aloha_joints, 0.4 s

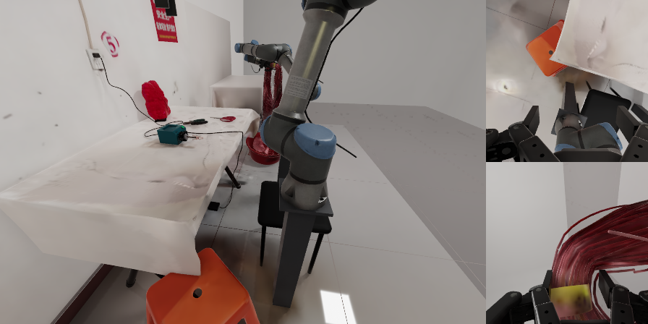R joints -141 -147 -29 -150 30 -114, 145 -1183 1001, -93 -22 -28, 30 -6 -95, 53. L joints -51 -73 -79 -117 90 20, 334 512 1215, 0 0 -100, 31 -95 0, 86. Camera 121 932 1159, 14 -84 -52, -99 -16 0
[-0.892, -1.279, -1.386, -2.047, 1.579, 0.346, 0.99, -2.468, -2.561, -0.502, -2.620, 0.517, -1.997, 0.61]

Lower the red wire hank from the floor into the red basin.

[-0.892, -1.279, -1.386, -2.047, 1.579, 0.346, 0.99, -2.504, -2.640, -0.387, -2.618, 0.487, -2.041, 0.18]
